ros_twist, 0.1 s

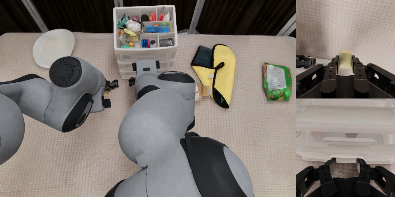R 641 -16 24, 59 5 -81, 10 -100 1, 44. L 556 133 105, 30 -5 -95, -11 99 -9, 24. Camera 236 -24 834, 36 0 -93, 0 -100 0

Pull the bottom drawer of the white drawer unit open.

right_twist: {linear: {x: 0.000, y: 0.000, z: 0.000}, angular: {x: 0.02, y: -0.01, z: 0.00}}
right_gripper: {position: 0.044}
left_twist: {linear: {x: 0.000, y: 0.000, z: 0.000}, angular: {x: 0.00, y: 0.00, z: 0.00}}
left_gripper: {position: 0.000}
